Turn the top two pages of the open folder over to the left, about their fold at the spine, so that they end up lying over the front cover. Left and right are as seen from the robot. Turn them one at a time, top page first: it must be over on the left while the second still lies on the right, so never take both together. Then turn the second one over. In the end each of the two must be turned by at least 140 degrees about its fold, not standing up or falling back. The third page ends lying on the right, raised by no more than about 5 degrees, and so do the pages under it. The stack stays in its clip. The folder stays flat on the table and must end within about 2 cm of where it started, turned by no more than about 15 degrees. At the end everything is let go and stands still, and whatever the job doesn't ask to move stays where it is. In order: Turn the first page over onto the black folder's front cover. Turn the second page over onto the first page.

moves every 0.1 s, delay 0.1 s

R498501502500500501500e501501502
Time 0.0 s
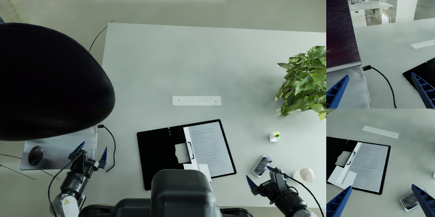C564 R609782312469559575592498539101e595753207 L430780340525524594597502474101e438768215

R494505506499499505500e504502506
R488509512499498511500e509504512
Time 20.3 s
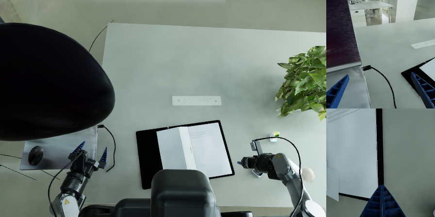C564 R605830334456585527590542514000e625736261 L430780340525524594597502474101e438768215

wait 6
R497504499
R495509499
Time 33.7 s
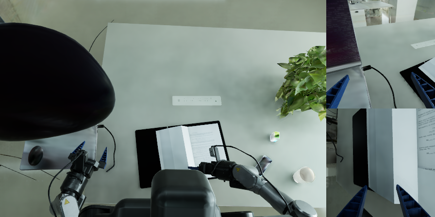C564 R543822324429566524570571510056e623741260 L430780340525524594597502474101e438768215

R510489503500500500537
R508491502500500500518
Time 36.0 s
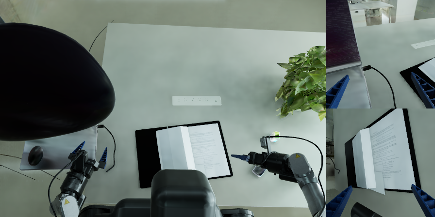C564 R596801332437570534574567500100e631720253 L430780340525524594597502474101e438768215

hold
hold
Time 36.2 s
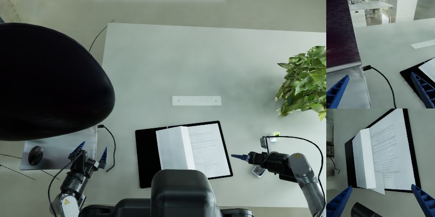C564 R596801332437570534574567500100e631720253 L430780340525524594597502474101e438768215

hold
hold
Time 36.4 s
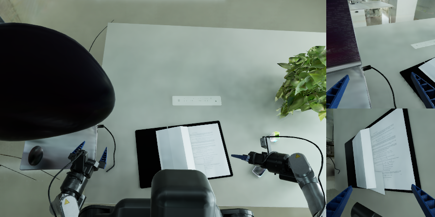C564 R596801332437570534574567500100e631720253 L430780340525524594597502474101e438768215

hold
hold
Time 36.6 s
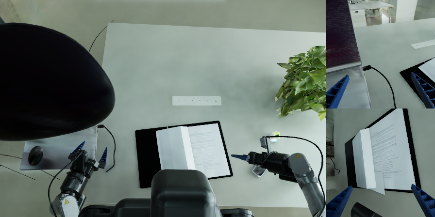C564 R596801332437570534574567500100e631720253 L430780340525524594597502474101e438768215

hold
hold
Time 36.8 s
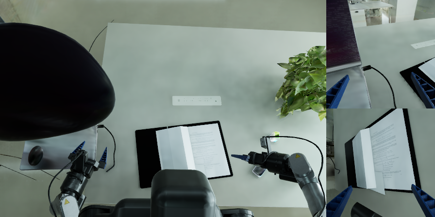C564 R596801332437570534574567500100e631720253 L430780340525524594597502474101e438768215

done
